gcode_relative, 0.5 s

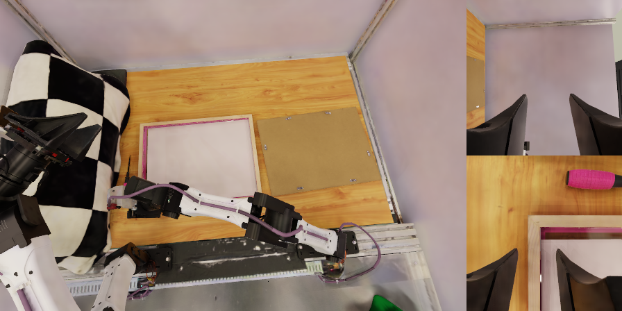R 172 281 52, 1 73 -68, 100 0 1, 40. L 282 259 442, 81 -58 -3, 1 -3 100, 44. Camera 59 -8 844, 32 -2 -95, -8 -100 -1

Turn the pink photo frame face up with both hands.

T1 G91 G1 X0.9 Y-1.1 Z-1.4 A-0.1 B-0.2 C0.0 S30.8
T2 G91 G1 X0.0 Y0.0 Z0.0 A0.0 B0.0 C0.0 S44.5
